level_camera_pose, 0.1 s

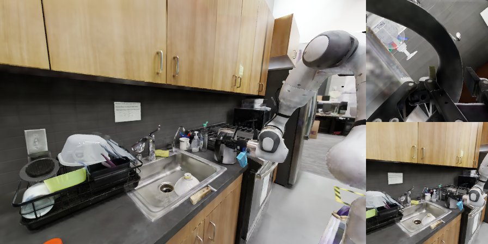R 243 256 846, -77 -1 63, -48 -64 -60, 43. Camera 558, 1 17 99, 100 -3 0
R561564461423499563452436440043

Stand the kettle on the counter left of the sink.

R561565463423500563451436441003
